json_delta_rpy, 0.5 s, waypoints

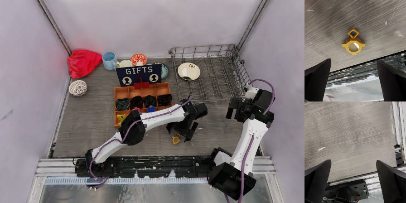R 191 -402 197, 55 -15 -82, -25 -97 1, 80. L 145 -127 60, 0 0 -100, -50 -87 0, 80. Camera -167 -5 978, 50 1 -87, -1 -100 -2

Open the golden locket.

{"right": {"position": {"x": -0.1, "y": -0.1, "z": 0.2}}, "left": {"position": {"x": 2.7, "y": -0.3, "z": -33.0}, "rotation": {"roll": -0.5, "pitch": 0.0, "yaw": 1.0}, "grip": 0.75}}
